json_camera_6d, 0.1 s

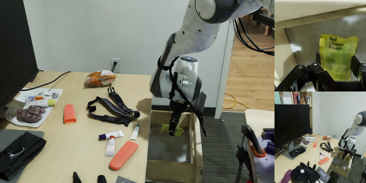R 157 166 1263, -10 84 53, -33 48 -82, 53. Camera 631, 0 -86 -51
{"arm": {"position": [0.157, 0.166, 1.263], "rotation": [0.940, 0.255, -0.227, -0.326, 0.477, -0.816], "gripper": 0.053}}

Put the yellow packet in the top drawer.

{"arm": {"position": [0.147, 0.171, 1.293], "rotation": [0.933, 0.284, -0.220, -0.336, 0.480, -0.810], "gripper": 0.013}}
